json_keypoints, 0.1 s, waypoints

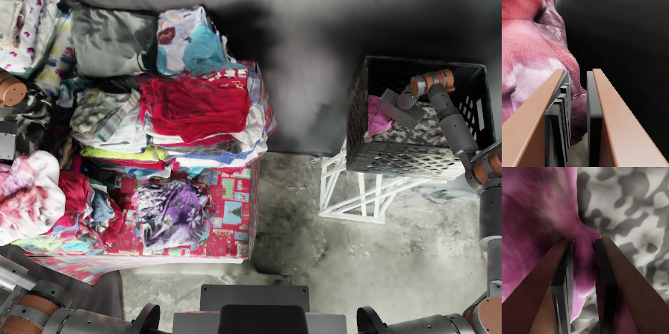R 685 -482 115, 15 -12 -98, -60 -80 1, 11. L 369 699 424, -46 43 -78, -8 85 52, 8. Camera 54 13 1268, 36 1 -93, 1 -100 0
{"right": {"points": [666.9, -467.1, 233.3, 693.8, -469.4, 115.3, 675.3, -493.9, 115.6]}, "left": {"points": [424.0, 646.8, 516.9, 368.0, 710.6, 430.9, 370.2, 686.4, 416.2]}}

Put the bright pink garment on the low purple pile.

{"right": {"points": [663.3, -471.2, 245.5, 687.1, -478.0, 127.7, 674.9, -493.8, 127.8]}, "left": {"points": [423.3, 646.6, 517.0, 366.8, 721.8, 437.5, 371.0, 674.2, 408.9]}}
